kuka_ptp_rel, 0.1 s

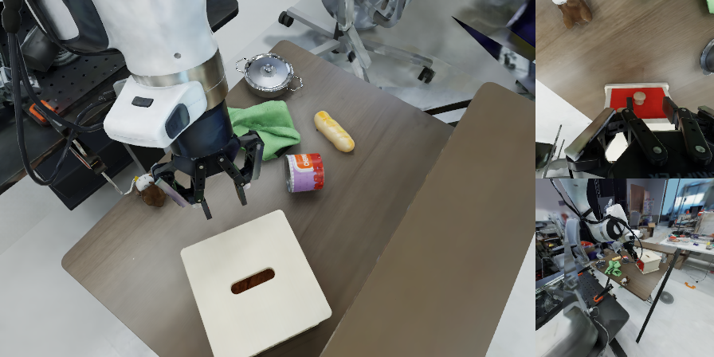R joints 11 37 -14 -121 -12 177 37, 644 -32 109, 32 -14 -94, 40 92 0, 48. Camera 811 -126 554, -30 33 -90, 73 68 1

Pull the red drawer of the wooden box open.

PTP_REL {A1 -0.08, A2 0.01, A3 0.05, A4 0.05, A5 -0.14, A6 -0.05, A7 0.10}
